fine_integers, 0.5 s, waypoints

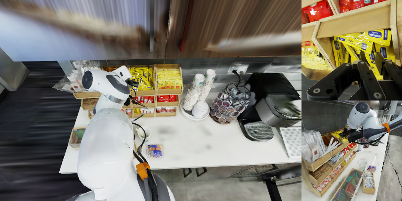R 742 87 354, 61 -42 -67, 43 89 -17, 22. Camera 160 -2 943, 61 0 -79, 1 -100 1
74181,8696,35398,4398,22959,-4219,2198

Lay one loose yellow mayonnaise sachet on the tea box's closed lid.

76267,7558,33661,4316,22949,-4248,2229
